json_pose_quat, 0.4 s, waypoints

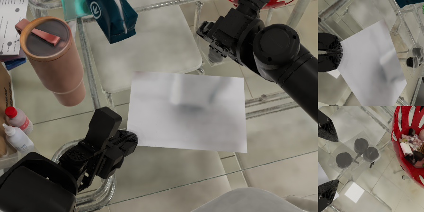R 620 -274 76, 40 -16 -90, -73 -65 -21, 80. L 466 -7 11, 45 -55 -70, -77 -64 0, 0. Camera 140 9 863, 41 -11 -90, -25 -97 0
{"right": {"position": [0.620, -0.274, 0.076], "rotation": [0.015, -0.879, 0.421, -0.222], "gripper": 0.080}, "left": {"position": [0.466, -0.007, 0.011], "rotation": [0.167, 0.833, -0.393, 0.351], "gripper": 0.000}}

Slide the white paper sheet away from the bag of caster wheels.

{"right": {"position": [0.585, -0.240, 0.099], "rotation": [0.011, -0.906, 0.341, -0.250]}, "left": {"position": [0.456, 0.037, 0.010], "rotation": [0.164, 0.837, -0.391, 0.348]}}
